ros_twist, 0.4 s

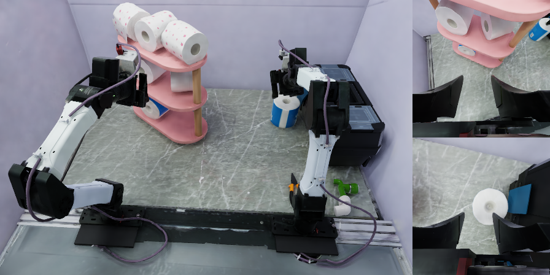R 508 -271 156, 73 13 -68, 19 -98 2, 64. L 269 240 299, 88 -21 -43, -24 -97 0, 63. Camera -520 -30 884, 72 4 -69, 6 -100 0

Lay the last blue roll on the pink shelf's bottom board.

right_twist: {linear: {x: 0.030, y: 0.004, z: -0.074}, angular: {x: 0.00, y: 0.12, z: 0.00}}
right_gripper: {position: 0.064}
left_twist: {linear: {x: 0.000, y: 0.000, z: 0.000}, angular: {x: 0.00, y: 0.00, z: 0.00}}
left_gripper: {position: 0.064}
